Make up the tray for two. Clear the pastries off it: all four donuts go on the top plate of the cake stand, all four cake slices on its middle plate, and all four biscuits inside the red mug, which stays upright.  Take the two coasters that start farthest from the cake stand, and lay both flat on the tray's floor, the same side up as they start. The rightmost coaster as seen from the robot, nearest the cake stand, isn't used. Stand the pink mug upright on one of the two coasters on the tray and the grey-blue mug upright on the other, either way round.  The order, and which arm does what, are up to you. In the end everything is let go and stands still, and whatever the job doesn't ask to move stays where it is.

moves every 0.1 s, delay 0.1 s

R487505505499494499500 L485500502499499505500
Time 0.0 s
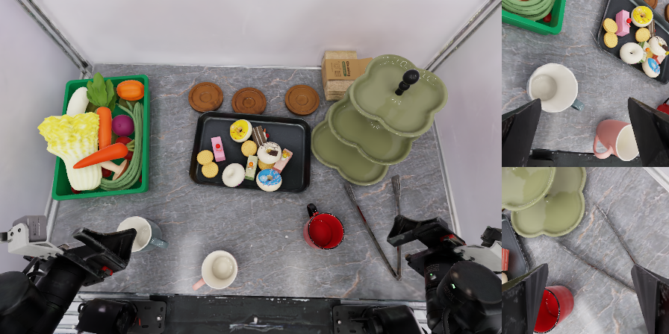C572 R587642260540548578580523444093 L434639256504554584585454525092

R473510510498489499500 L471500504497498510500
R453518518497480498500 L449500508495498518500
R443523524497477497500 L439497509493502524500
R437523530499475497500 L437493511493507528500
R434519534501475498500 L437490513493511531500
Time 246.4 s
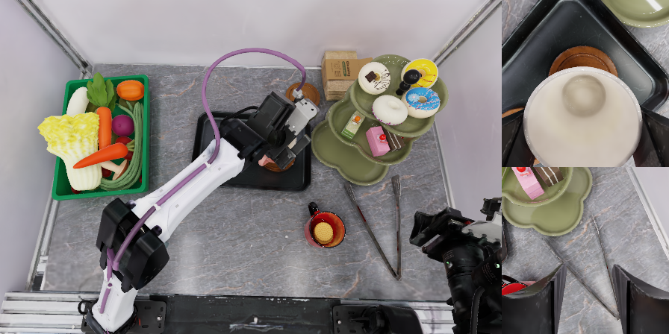C572 R590635266531549582594499465051 L518670316548576544566501425080

L507476508505501494490
L507476508505501494490
L506477508505501494490
L505481506504501495490
L504485504503501496490
L504486502503501497490
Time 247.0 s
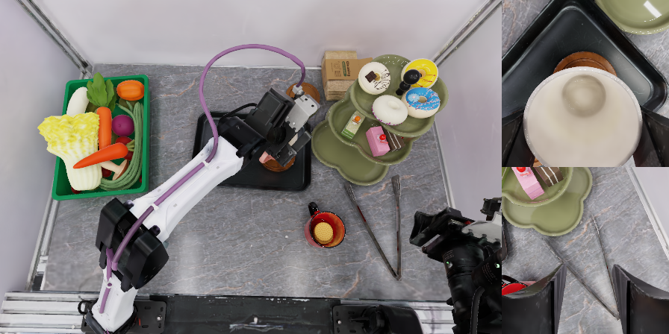C572 R590635266531549582594499465051 L519668318550574545566501425080

L503487501503500497490
L502489501502500498490
L501491500
L500495499
hold
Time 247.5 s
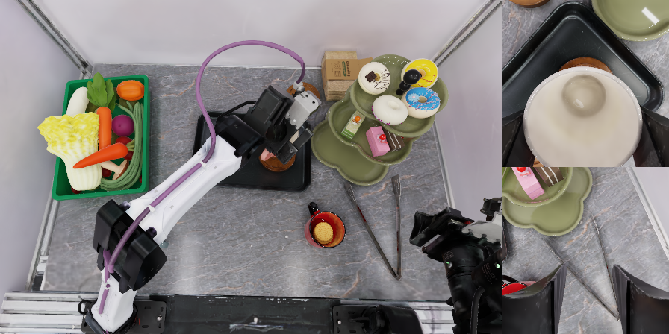C572 R590635266531549582594499465051 L520664319552572546566501425080

hold
L500502499
L500502499
L500502499
L500502499
L500502499
L500502499
L500502499
L499502499
L499503500
L498504499
L499504499
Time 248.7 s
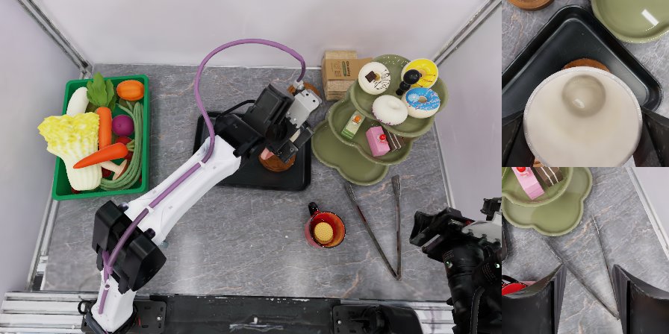C572 R590635266531549582594499465051 L520664319552571547566501425080

L499513499
L499522499
L499530499
L499536499
L499533499
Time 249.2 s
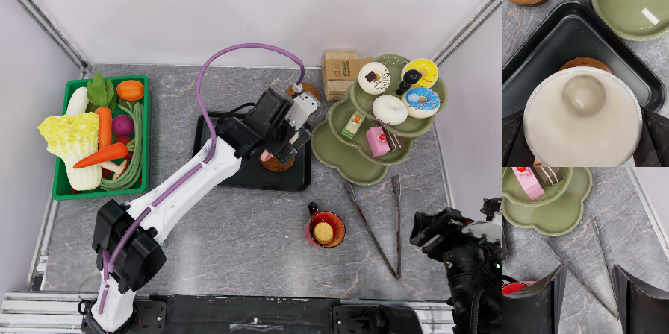C572 R590635266531549582594499465051 L519669318552573546566501425080

L501528502
L502521503
L501517502
L501515501
L499517499
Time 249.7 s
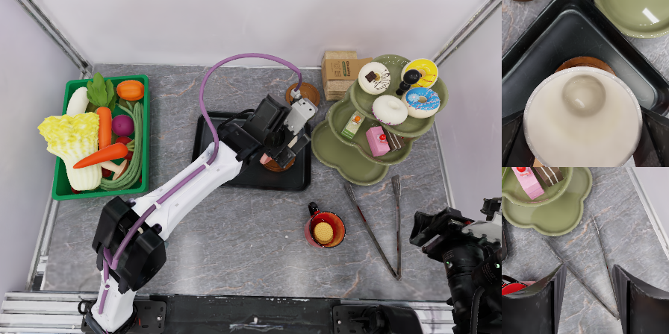C572 R590635266531549582594499465051 L520671319553571547566501425080

L499518498
L498518498
L498515498
L499510500
L500507501
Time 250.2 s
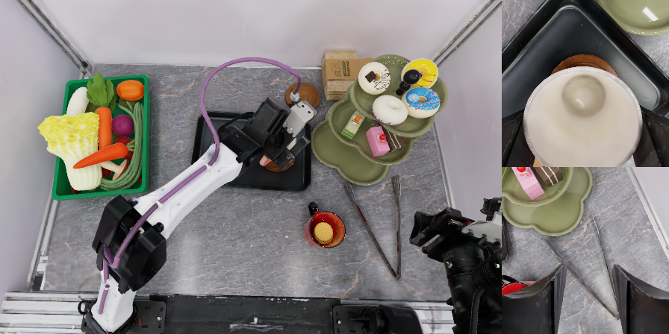C572 R590635266531549582594499465051 L519674318552572546566501425080

L501506501
L500506500
L499507499
L499507499
L499507499
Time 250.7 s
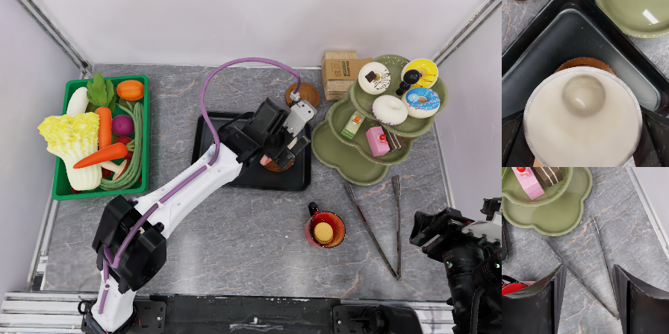C572 R590635266531549582594499465051 L520674319553571547566501425080

L499506499
L499503499
hold
hold
hold
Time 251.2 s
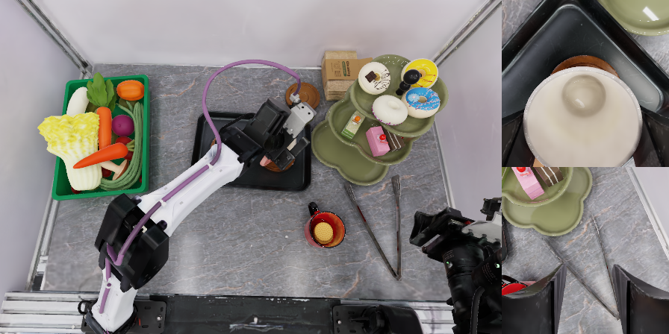C572 R590635266531549582594499465051 L520676318552572546566501425080

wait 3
L499499499500500500514
L499499499500500500514
L499499499500500500512
L498500498
L498501497
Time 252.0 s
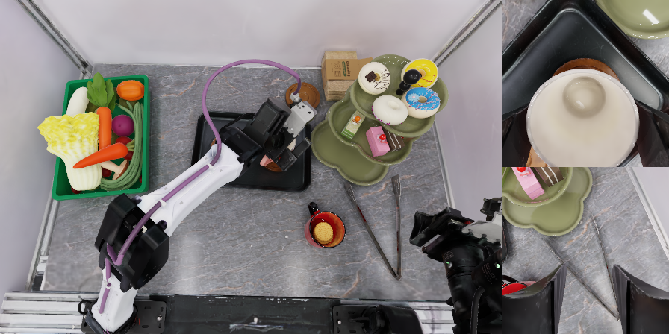C572 R590635266531549582594499465051 L520675319553571547566501425092

L498501497
L498501497
L498501497
L498501498
L491492492
L484482486
L478471480
L476458480
L477456484
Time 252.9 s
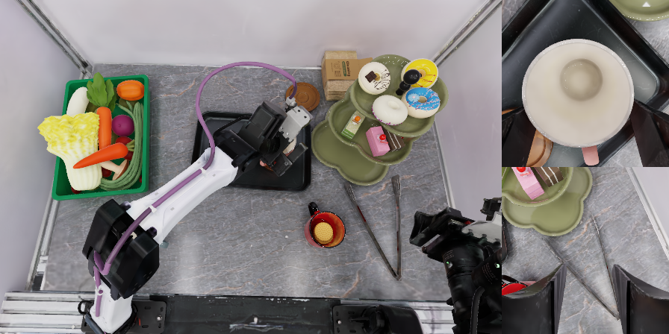C572 R590635266531549582594499465051 L515670313552572546566500425092

L478463485
L484482490
L490498493497501502500
L495507496497501503500
L496510498497501503500
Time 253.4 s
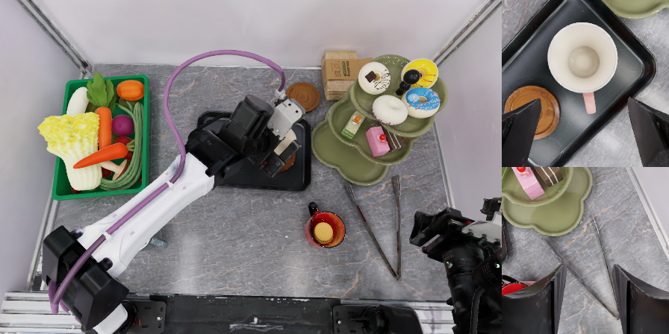C572 R590635266531549582594499465051 L510659310553570548567501425092

L497508500
L498507501
L499506502
L500506502
L501505502
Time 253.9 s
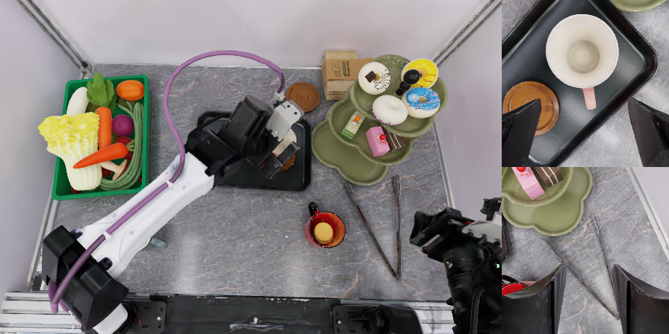C572 R590635266531549582594499465051 L509659309552572547566501425092

L501504501
L502504501
L501502501
L501500501
L501498501
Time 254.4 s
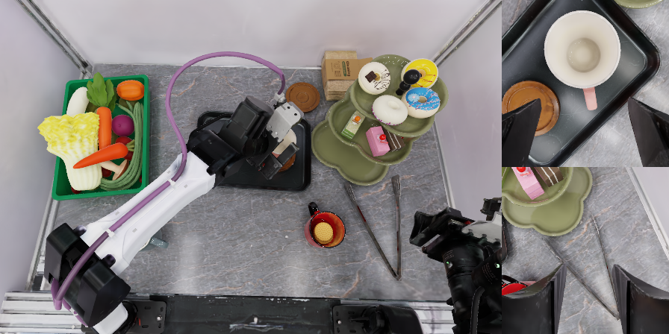C572 R590635266531549582594499465051 L509661309551573546566501425092

L501497501
L501497501
L501497501
L501497501
L501498501
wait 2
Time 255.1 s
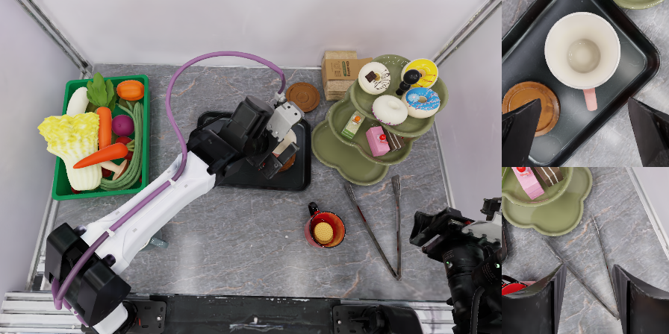C572 R590635266531549582594499465051 L509661310552572546566501425092

hold
L489496491
L477493482500501500500
L458488466500502500500
L444477455501503499500
L438466450503504497500
L439463449504505497500
L438473446502506498500
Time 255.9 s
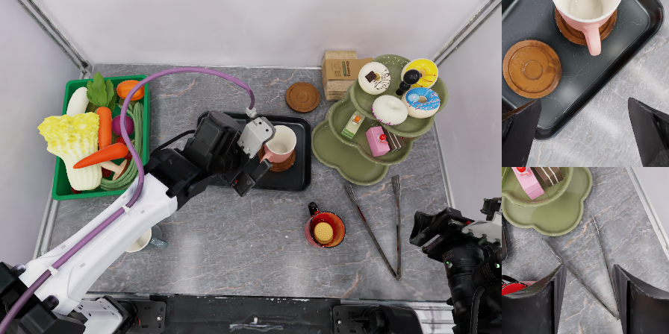C572 R590635266531549582594499465051 L490654296553572546565500424092

L437484442499506501500
L436491439497507502500
L436492438496507503500
L436492436496508503500
L437494434495508503500
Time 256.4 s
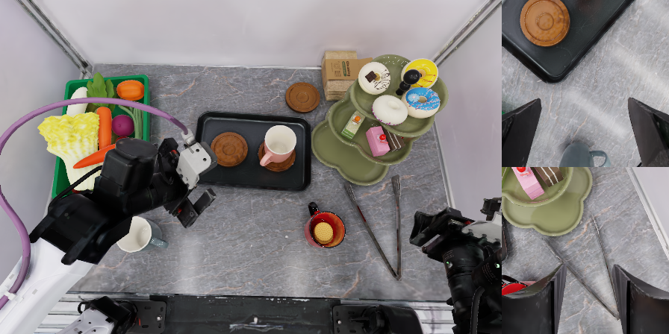C572 R590635266531549582594499465051 L464643279555569547563503423092

L436502433494509503500
L436509432492510503500
L436524435491511503500
L439536438490514501500
L449553448491517499500
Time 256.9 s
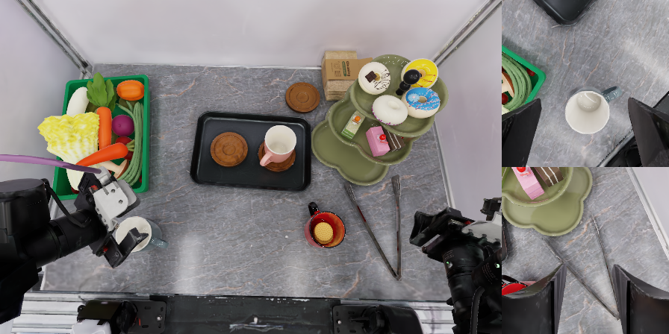C572 R590635266531549582594499465051 L434640262550571549565507424092

L460562457492519497500
L480559470495521495500
L492550481499519495500
L503530489502516495500
L508515493504511496500
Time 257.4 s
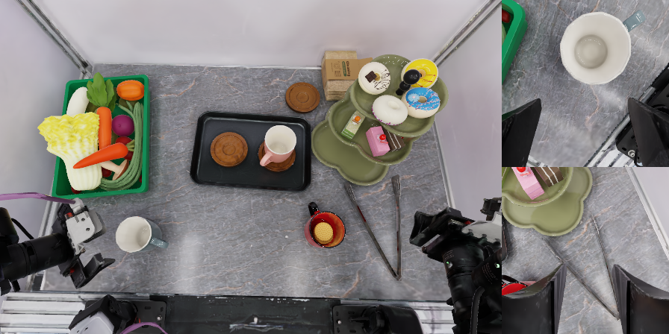C572 R590635266531549582594499465051 L417659254554576537557500418092

L510506495502506496500
L512505494500504495500
L512505492498502494500
L513505492498501494500
L512504492497501494500
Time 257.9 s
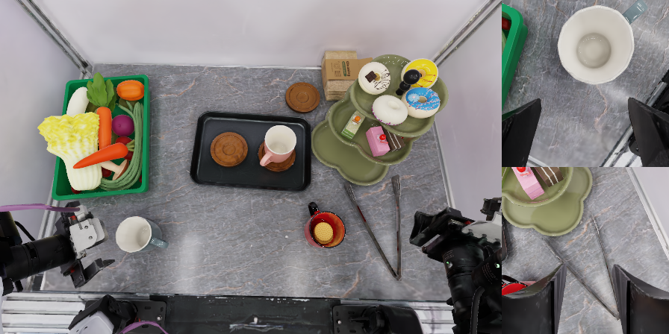C572 R590635266531549582594499465051 L417661254556574536550504414092

L509502493497500495500
L506500495498500497500
L504500496
L502500497
hold
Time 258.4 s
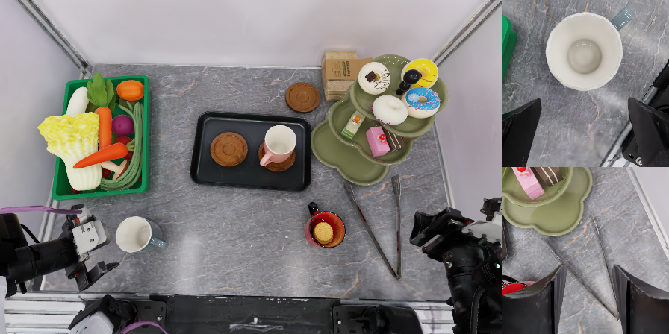C572 R590635266531549582594499465051 L420661252559573535550500413092

hold
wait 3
L504506504
L508511507
L511516510
L511517513
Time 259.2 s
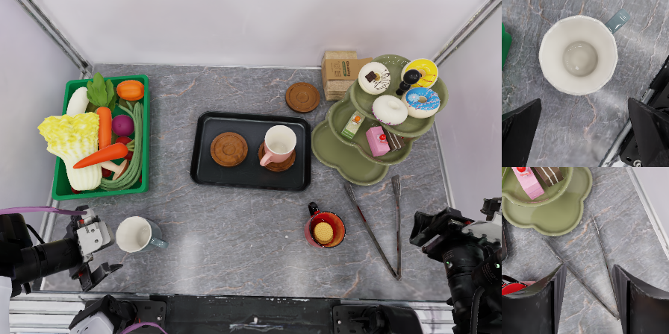C572 R590635266531549582594499465051 L423664252561573532548499412092

L509517516502497500500
L508517517502496500500
L508516517503496500500
L508515518503496501500
L508514518503496501500
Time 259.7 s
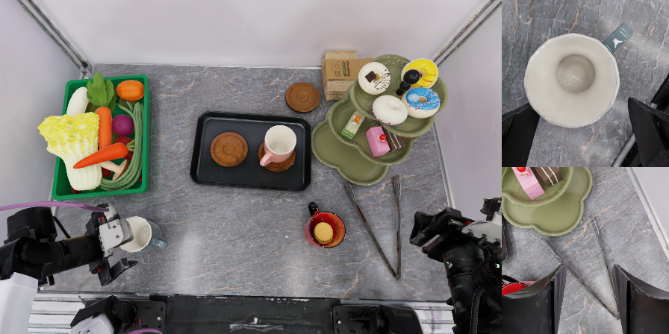C572 R590635266531549582594499465051 L428671254561573532548498412092

L508514517502497501500
L507514515502497501500
L506513514501497501500
L502510511501496501500
L498506510501496502500
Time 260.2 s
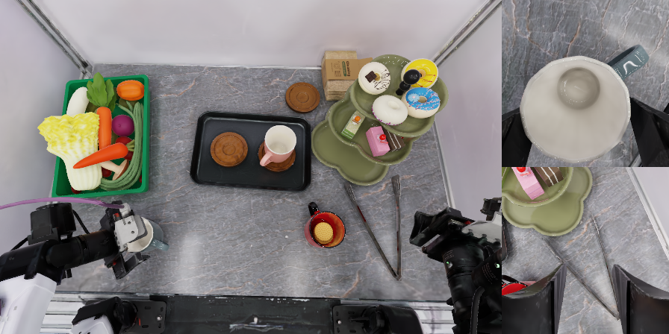C572 R590635266531549582594499465051 L432675257562572532548498412092

L496503508501497502500
L496502507501498502500
L496502507501498503500
L496502506501498503500
L496502506501499503500
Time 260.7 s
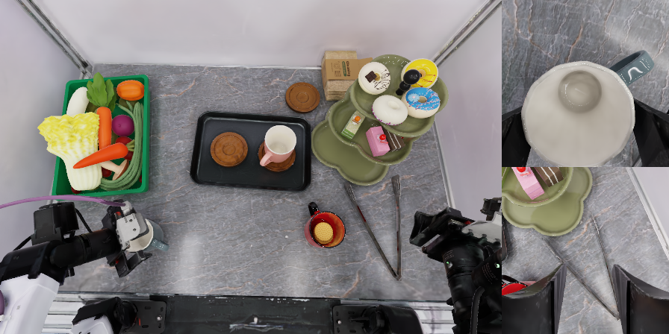C572 R590635266531549582594499465051 L432675258561571534550498413092

L496502504
L497502502
L498501501
hold
hold
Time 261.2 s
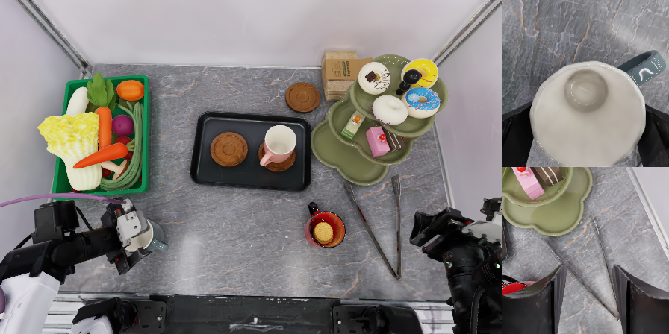C572 R590635266531549582594499465051 L431676259559573535551500414092

hold
L500500499500500499475
L501500499500500499475
L501500499500500499481
L501500500500500499488
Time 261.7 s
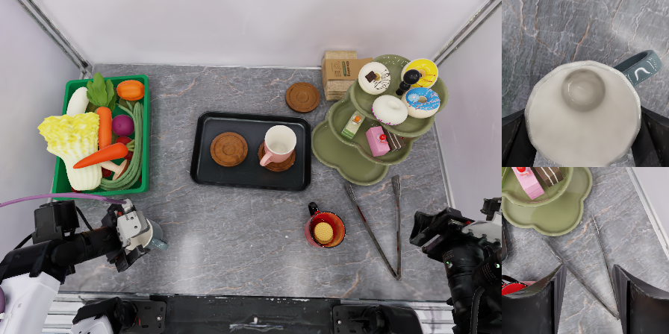C572 R590635266531549582594499465051 L431676259559573535551500414080

L500500500500500499488
L501500500500500499488
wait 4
L501487500
L501473500
L503458502
L504443507502499500490
L517449528504496501490
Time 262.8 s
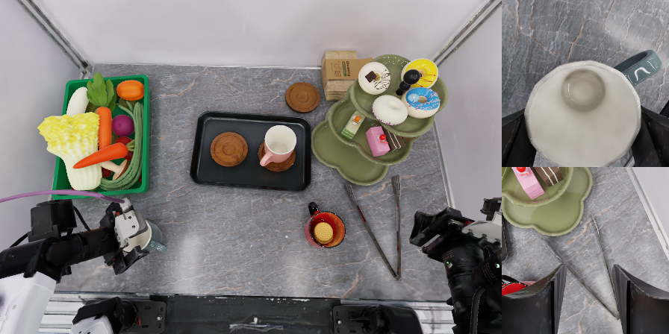C572 R590635266531549582594499465051 L431670259560573533551497414080

L531462542503492501490
L543478555501488500490
L544484569502482500490
L541482583506478500490
L542477592511476500490
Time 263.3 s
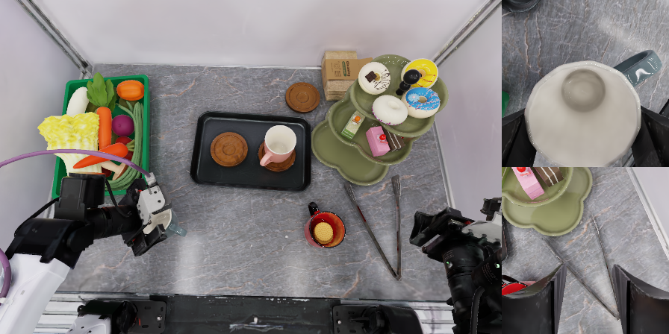C572 R590635266531549582594499465051 L448667270557578527553491416080

L544473596514476499490
L546471596515477499490
L548470595515478498490
L549469594514479498490
L549467592514479497490
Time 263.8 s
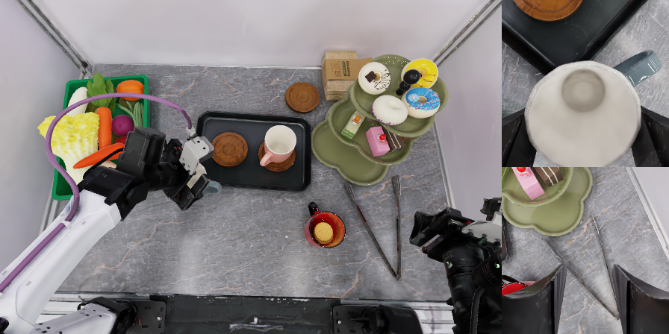C572 R590635266531549582594499465051 L466669296547580537568494427080

L548467589514480497490
L541466577514482497490
L534466565514484497490
L520467545513488497490
L510467531512491497490
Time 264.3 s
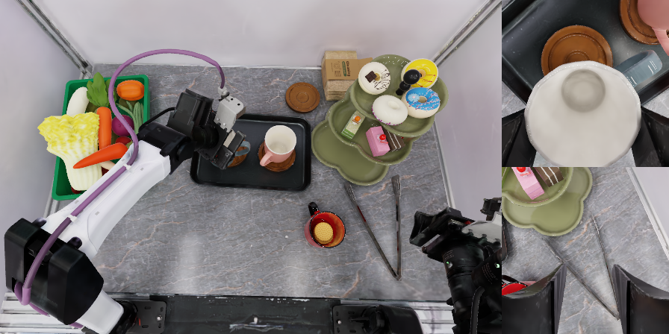C572 R590635266531549582594499465051 L482669317540579546578497437080

L504467521511493497490
L503467520511494497490
L504466520511495497490
L504466521512496497490
L505468519511497496490
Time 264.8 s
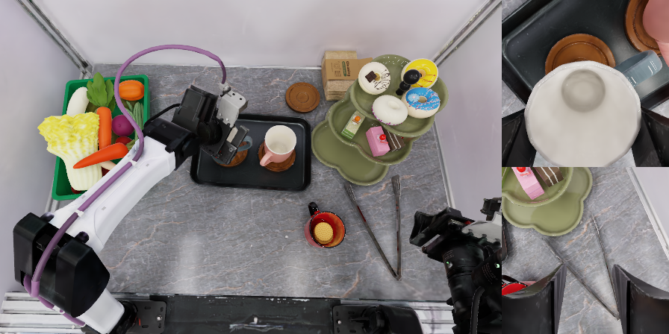C572 R590635266531549582594499465051 L481667319538578549580499441080

L504475514509498497490
L503482509507499497490
L502486505505500498490
L502487503504500498490
L502489501503501498490
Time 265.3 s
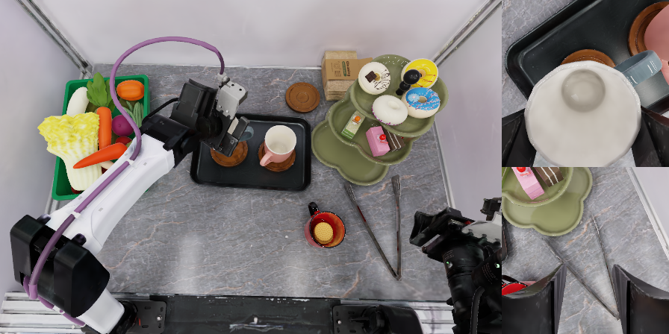C572 R590635266531549582594499465051 L482664322538575554582501442080

L502491501
L501495500
hold
L501503499
L501503499
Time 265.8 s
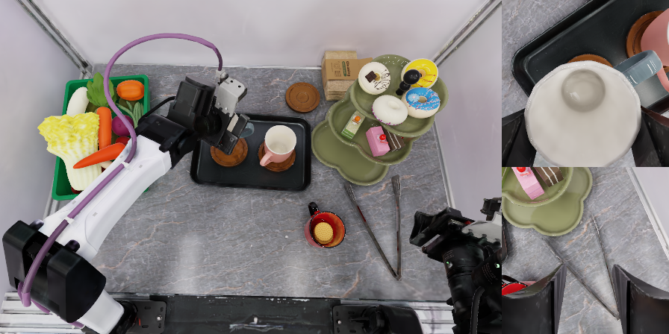C572 R590635266531549582594499465051 L483661323539573556582501442080

L501503499
L501503499
L501503499
L500503499
L500503499
L500503499
L500503500
L499503500
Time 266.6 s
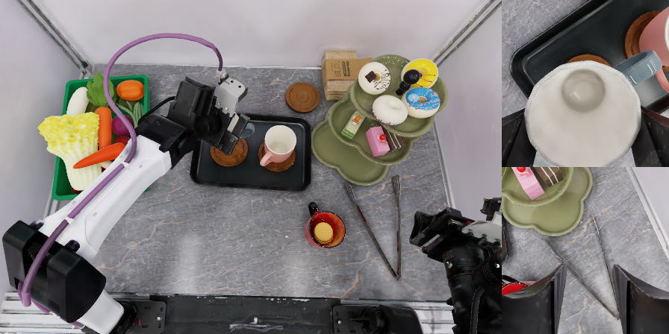C572 R590635266531549582594499465051 L483661322540573556581500442080

L500512500
L500521499
L501529499
L500537498
L499539497497500502490
L500536498
L500531499
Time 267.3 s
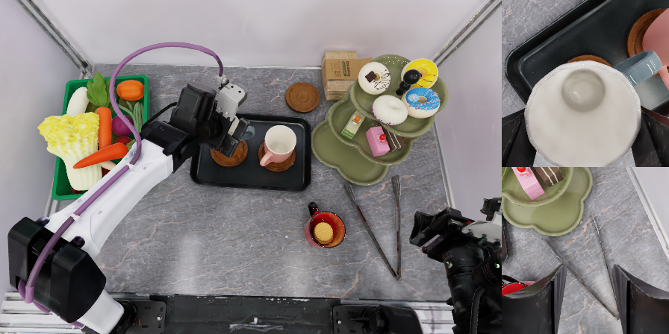C572 R590635266531549582594499465051 L483665323540572557581501442080

L499528498497500502490
L499525496497500502490
L499524496497500502490
L498524495496500503490
L498523495496500503490
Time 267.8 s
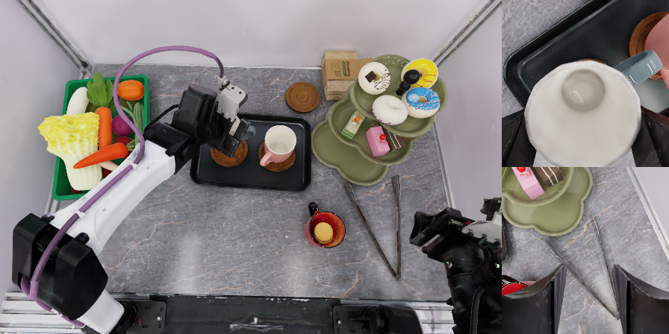C572 R590635266531549582594499465051 L484667324541570558581501442080

L498521495496500503490
L497516495497500502490
L498508498
hold
L499498501
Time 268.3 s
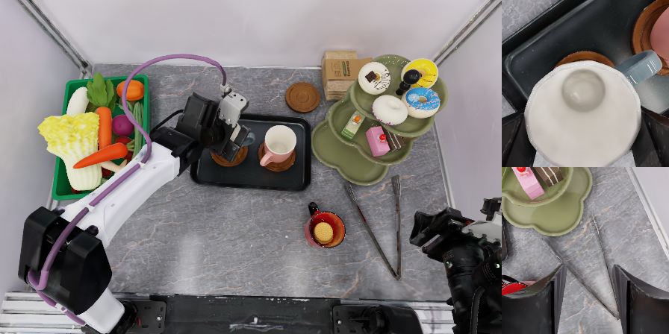C572 R590635266531549582594499465051 L483673322540574555581500442080

L499498501
L499498501
L499498501
L499498501
L499498501
L499498501
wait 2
L499498500500500500514
L499498500500500500513
L500498500500500500512
L498500498
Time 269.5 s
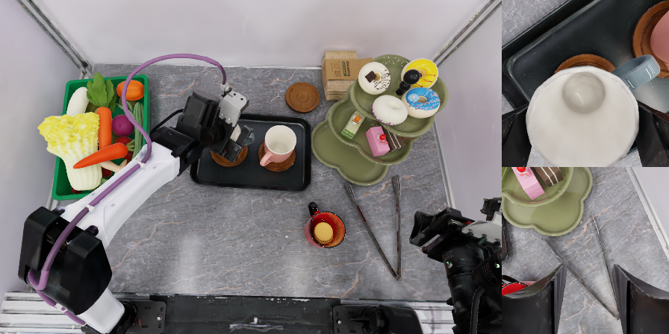C572 R590635266531549582594499465051 L484672323540572556581501442091

L498501497
L498501497
L498501497
L498501497
L498501497
L494490490
L489480484
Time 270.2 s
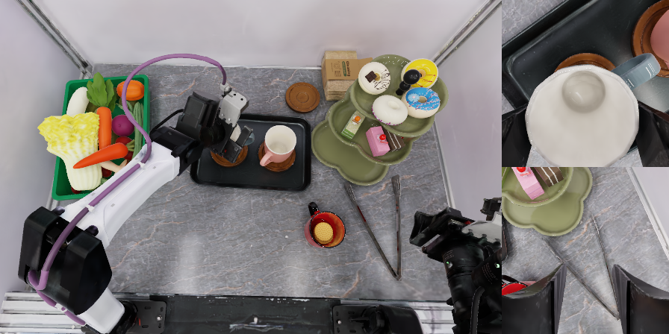C572 R590635266531549582594499465051 L483673322539574555581501442092

L484467476
L480459470
L478460466
L476466464497500502500
L478475466494500502500
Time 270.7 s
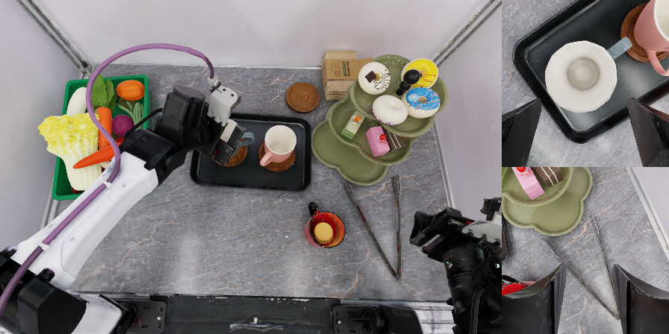C572 R590635266531549582594499465051 L478653315541569560581502441092

L481480469493500503500
L487491478494500502500
L493497487495500501500
L496502494497500501500
L498504497
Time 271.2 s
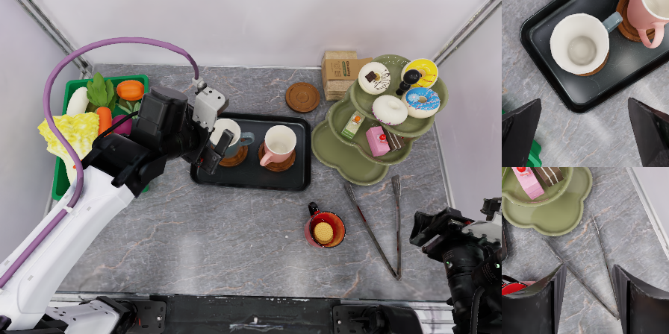C572 R590635266531549582594499465051 L474647307539573556581502441092

L499503499
hold
hold
hold
hold
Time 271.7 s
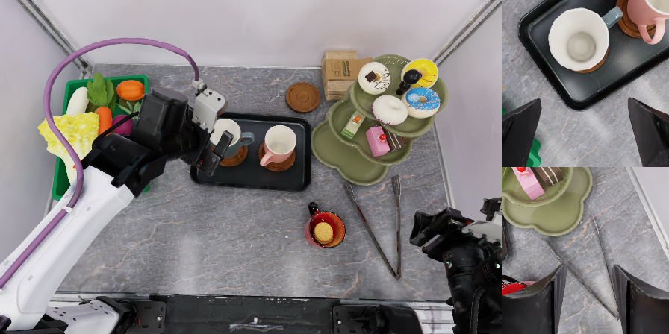C572 R590635266531549582594499465051 L474647307539573556581502441092

hold
hold
hold
hold
hold
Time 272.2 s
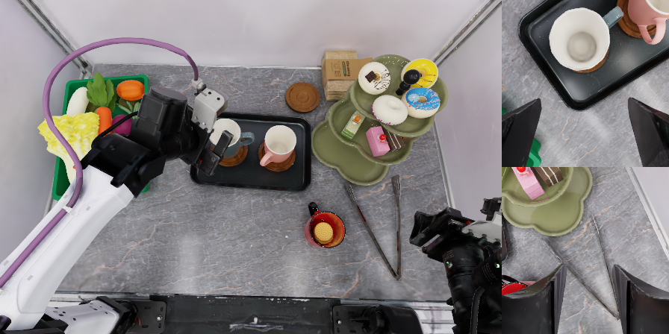C572 R590635266531549582594499465051 L474647307539573556581501441092

hold
hold
hold
hold
hold
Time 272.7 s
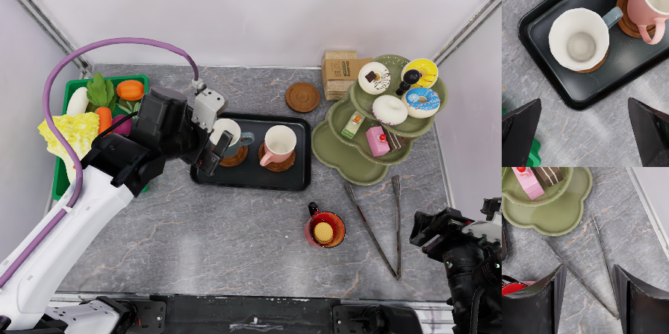C572 R590635266531549582594499465051 L474647307539573556581501441092

done
